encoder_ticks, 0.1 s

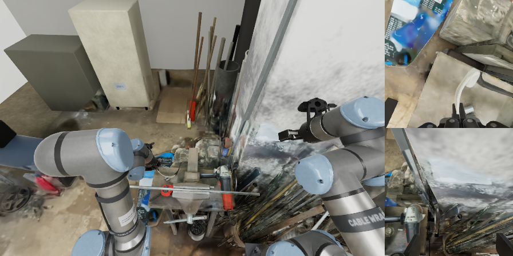R joints -71 -54 -112 -78 82 15, 372 -392 545, 45 0 -89, 3 -100 1, 88. L joints -80 -111 -135 -18 78 -17, 459 227 87, 12 -19 -97, 42 -88 23, 3. Camera -73 -21 1079, 67 3 -74, 6 -100 1
1235,1432,774,1156,2985,2215,88,1135,782,507,1841,2936,1856,3

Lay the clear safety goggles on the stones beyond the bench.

1235,1432,774,1156,2985,2215,88,1140,808,515,1807,2934,1860,0
